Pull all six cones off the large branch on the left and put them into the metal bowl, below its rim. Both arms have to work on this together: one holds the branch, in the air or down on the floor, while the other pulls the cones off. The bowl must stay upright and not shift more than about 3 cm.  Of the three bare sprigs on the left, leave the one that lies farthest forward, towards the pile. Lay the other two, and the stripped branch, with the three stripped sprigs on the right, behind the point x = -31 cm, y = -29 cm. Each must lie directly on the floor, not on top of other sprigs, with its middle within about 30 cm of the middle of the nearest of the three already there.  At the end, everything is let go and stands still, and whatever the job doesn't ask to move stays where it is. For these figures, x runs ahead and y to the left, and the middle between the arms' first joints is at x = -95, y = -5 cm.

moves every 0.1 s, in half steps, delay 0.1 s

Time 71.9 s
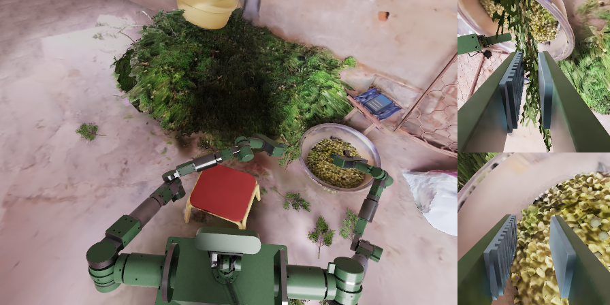C556 R654799450468562572594529517026e651788326 L580765439579555529447536577012e450743383

R403418461499494518500
R397422464499494518500
R395426464497496516500
R391430468497496516500
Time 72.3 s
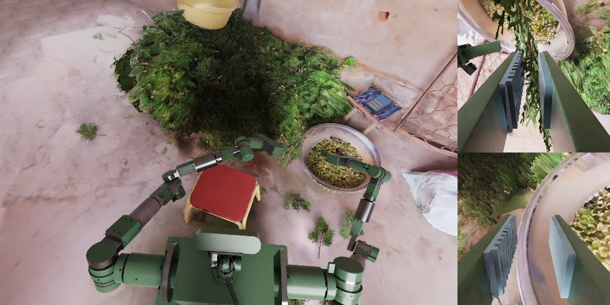C556 R629779440457558569588543519026e647790328 L580765439579555529447536577012e450743383

R386432473499494518500
R382438481499494518500
R381442487499496518500
R407456495499496514500
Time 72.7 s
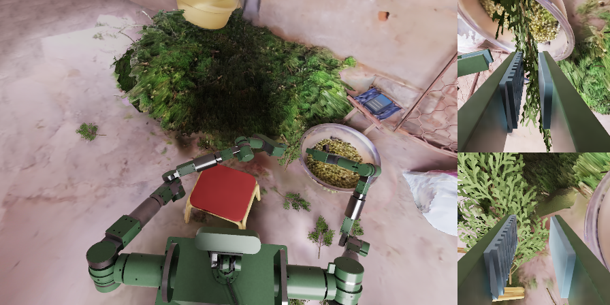C556 R604765435446551567580556521026e639791333 L580765439579555529447536577012e450743383

R434472499499496510500
R468488500500498506500
R492498501
hold
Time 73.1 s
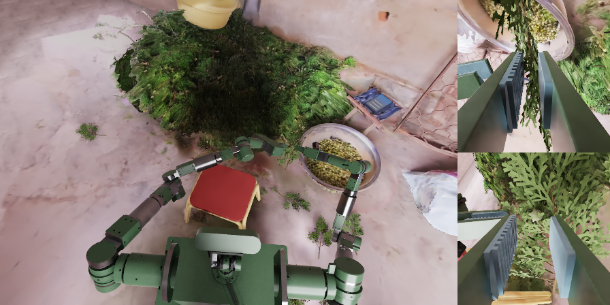C556 R595761435443549565577560523026e633791337 L580765439579555529447536577012e450743383

hold
hold
R493506511
R483512519498500498500
R474518528
